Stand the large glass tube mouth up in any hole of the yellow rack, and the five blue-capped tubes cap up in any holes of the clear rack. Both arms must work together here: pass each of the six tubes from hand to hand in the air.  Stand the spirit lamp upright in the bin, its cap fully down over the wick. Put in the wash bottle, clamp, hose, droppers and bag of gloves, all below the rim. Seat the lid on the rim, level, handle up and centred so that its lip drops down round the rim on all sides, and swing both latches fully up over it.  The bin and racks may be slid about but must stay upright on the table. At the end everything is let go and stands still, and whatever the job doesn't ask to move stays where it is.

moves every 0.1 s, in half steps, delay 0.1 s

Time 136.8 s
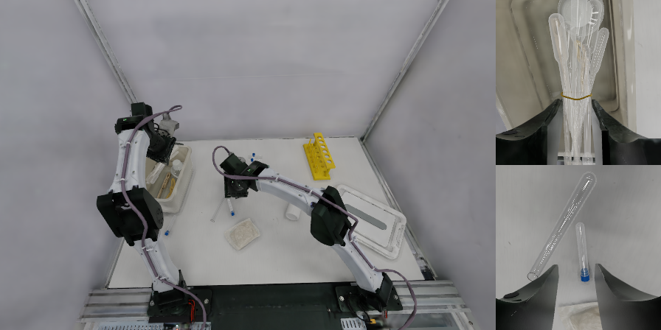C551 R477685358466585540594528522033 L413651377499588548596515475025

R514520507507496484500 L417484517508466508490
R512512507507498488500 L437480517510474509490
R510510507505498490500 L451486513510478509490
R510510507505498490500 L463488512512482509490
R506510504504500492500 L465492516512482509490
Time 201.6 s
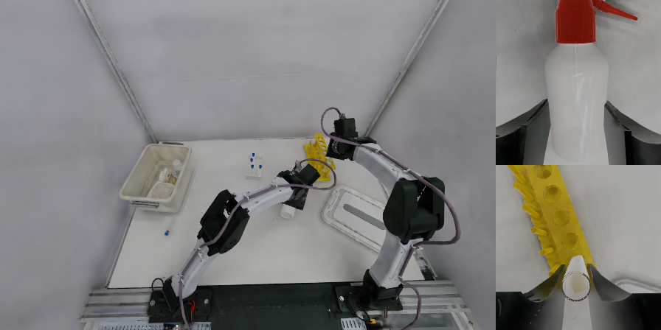C551 R586667400522568570596500471017 L537690354516587546594501466048

R504504504 L414430501
R504504504 L430442502502500504490
R502504504 L426444504
R502502502 L424446504502500504490
R502502502 L410448499500500506490
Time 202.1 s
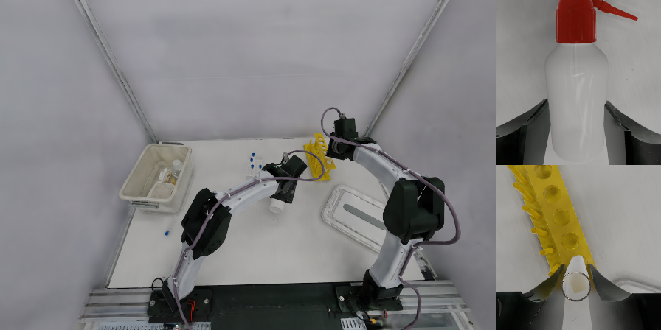C551 R586666400521568570596500471017 L525682355514587548595502469048

R502504502 L428450502
R502504500498500498517 L426448502502502504490
R502504500498500498517 L424450498502502506490
R500504500498500500516 L410454495500502508490
R500504500 L426458496500502506490
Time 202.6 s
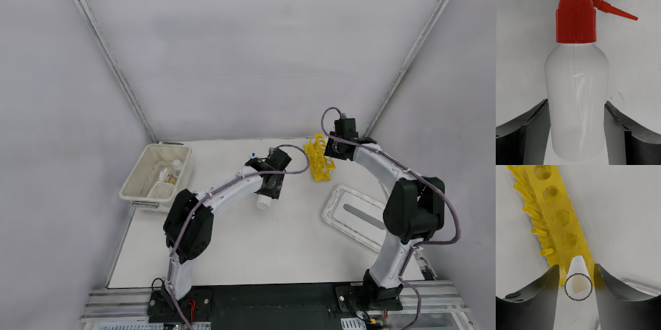C551 R587666400522567571596500471032 L511676356511587548596504472048

R495478486 L424456498
R489452473 L422458496500502506490
R486428461 L410458493500502506490
R488426465 L426462494500502506490
R489438475 L424460494500502506490
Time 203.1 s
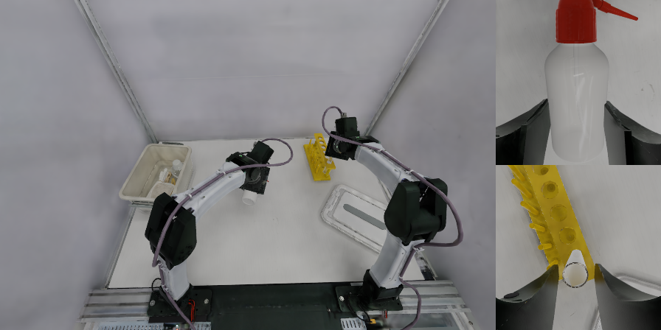C551 R587663398522568570596500471033 L497670358507587549597506475048

R489466481 L424462494500504506490
R491490485 L412464493498504506490
R493498488 L422468494498502506490
R493496490 L422466494500504506490
R494494494 L426466492500504506490
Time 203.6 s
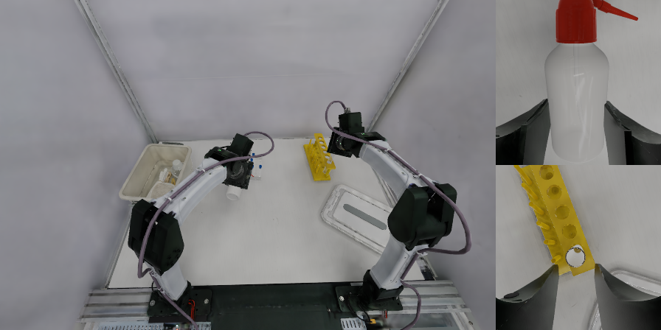C551 R586658396521568570596501471033 L482664360504586550597508479048

R498494496 L414466491498504506490
R502494498 L428470490498504506490
R502498500 L424470490498504506490
L426470490498506506490
L414466491498504506490
